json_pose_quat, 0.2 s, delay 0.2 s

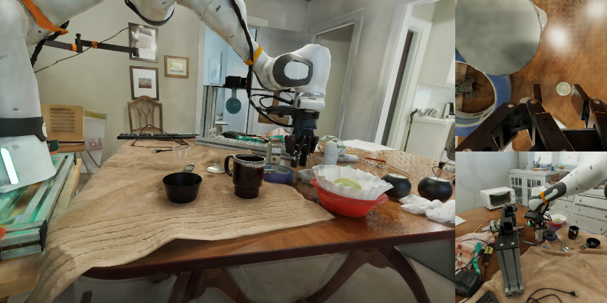R 727 -148 31, -1 1 -100, 99 10 -1, 35. Camera 195 -650 210, 46 86 -22, 89 -46 8
{"arm": {"position": [0.727, -0.148, 0.031], "rotation": [0.008, -0.671, -0.742, 0.002], "gripper": 0.035}}

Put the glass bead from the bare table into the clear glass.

{"arm": {"position": [0.736, -0.152, 0.014], "rotation": [0.000, -0.680, -0.733, 0.003], "gripper": 0.036}}
